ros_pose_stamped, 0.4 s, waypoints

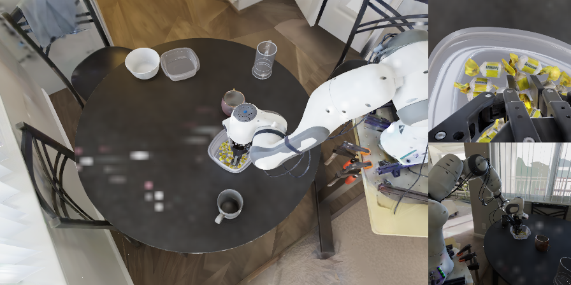R 625 85 15, -1 0 -100, 25 97 0, 22. Camera 680 552 1053, 4 -46 -89, -100 -7 -1
pose: {position: {x: 0.6253, y: 0.0845, z: 0.0146}, orientation: {x: -0.126, y: -0.992, z: 0.001, w: 0.003}}
gripper: {position: 0.0215}

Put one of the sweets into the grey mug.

pose: {position: {x: 0.6236, y: 0.0845, z: 0.0357}, orientation: {x: -0.127, y: -0.992, z: 0.001, w: 0.004}}
gripper: {position: 0.0004}
